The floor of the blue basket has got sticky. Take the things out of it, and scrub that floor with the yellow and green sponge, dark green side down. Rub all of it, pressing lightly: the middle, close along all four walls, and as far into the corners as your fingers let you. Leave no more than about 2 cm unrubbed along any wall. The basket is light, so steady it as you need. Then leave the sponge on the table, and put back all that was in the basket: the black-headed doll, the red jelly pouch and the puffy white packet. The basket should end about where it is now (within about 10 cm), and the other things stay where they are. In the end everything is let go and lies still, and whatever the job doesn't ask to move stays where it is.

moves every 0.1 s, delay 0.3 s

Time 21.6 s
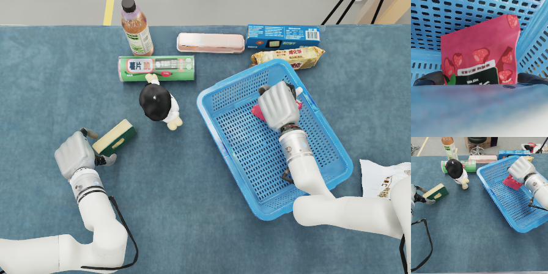C574 R557698325532588536437491577094e587617248 L442699294542582539432500573061e415631231

R499505496
R499505497
R499505497
R499505497
R499505496
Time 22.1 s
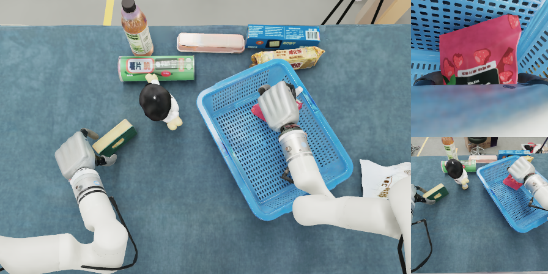C574 R557698325532588536437491577094e586618248 L442699294542582539432500573061e416630232

R499505496
R499505497498500500460 L500500500500500500460
R499505497498500500460 L500500500500500500460
R499505497498500500460 L500500500500500500467
R499505496498500500460 L500500500500500500482
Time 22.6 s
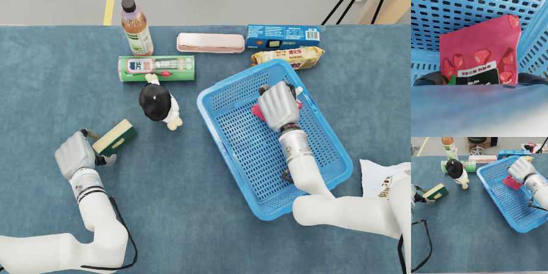C574 R557698325532588536437491577086e586618248 L442699294542582539432500573049e416630232

R499505496498500500460 L500500500500500500486
R499505497498500500460 L500500500500500500486
R499505497 L500500500500500500486
R499505496
R499505496
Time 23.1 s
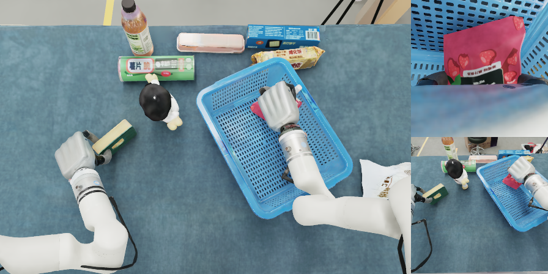C574 R557698325532587537437491577077e587616248 L442699294542582539432500573019e415629233

R499505497
R499505497
R499505497
R499505497
R499484493497501502490 L500476502502502502490
R498462489496503504490 L500452503504504504490
R513450493496507508490 L501442508508506507490
R526451494495511511490 L501443511510508509490
R534465496496510508490 L504452510509509508490
R531476498497507507490 L504460508508508507490
R531483498496506506490 L505464507508507507490e496496501
R520488500498504504490 L503477505505504505490e496503493
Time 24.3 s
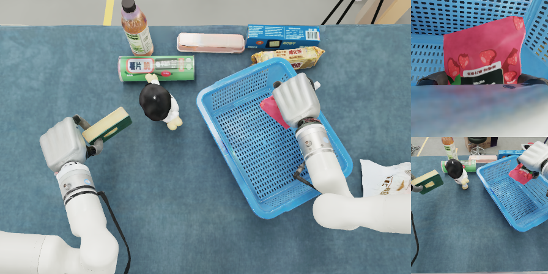C574 R563681320524594526446491584077e599601249 L442676297537582543441485579019e412624237

R522490501498505504490 L507478506505504503490
R528491499496506506490 L514473507506507505490
R537488502497507506490 L515467510508508507490e503500503
R536495502497506506490 L518470510508507507490e506505500
R536502502497506506490 L524473510508507505490
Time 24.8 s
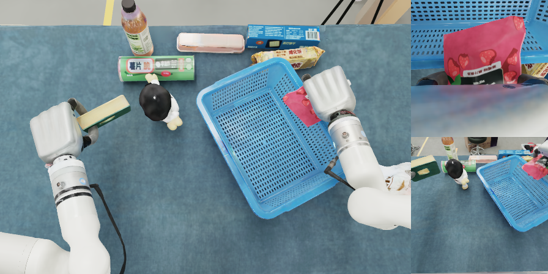C574 R576674318516597518456491589077e607590245 L445661300533581548453470583019e412621240

R536504502496506506490 L527474510508508506490
R533509503496506506490 L527476511508508507490
R531513504497506505490 L529480510507507507490e512509499
R529517503497505505490 L531481510507507507490e511512495
R517511502498502503490 L520487506505505502490
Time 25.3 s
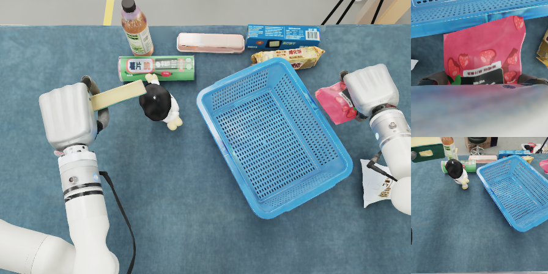C574 R596675319503600509470492595077e613583238 L457645306528578556471451582019e416621244

R517513502498503503490 L521488505505505503490
R519519503497505506490 L528486507506506506490
R526524502496505505490 L535484508507508507490e514504504
R515514502498502502490 L521490505504505503490e506506497
R513516501499502502490 L521494503504505503490
